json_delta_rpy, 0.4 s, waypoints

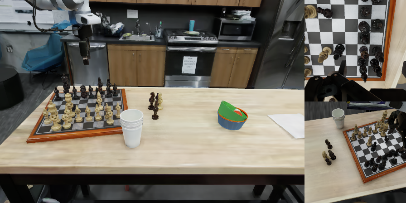R 699 -3 204, 0 0 -100, 92 40 0, 88. Camera -66 -458 481, 85 16 -49, 20 -98 3

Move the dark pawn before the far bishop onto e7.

{"done": true}
